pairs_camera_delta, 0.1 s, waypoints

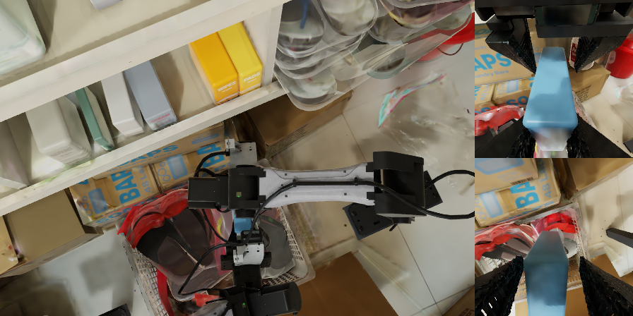R 9 61 1134, -2 -2 100, 100 -6 1, 69. L 11 139 1131, -8 -88 48, 100 -6 6, 30. Camera 1558, 0 -16 -99

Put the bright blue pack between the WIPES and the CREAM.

R: position x=+1 y=+0 z=+0 rotation rx=-0.3 ry=+0.3 rz=+0.2 grip=+1 | L: position x=+4 y=-2 z=-4 rotation rx=+0.7 ry=+1.2 rz=-0.1 grip=-30
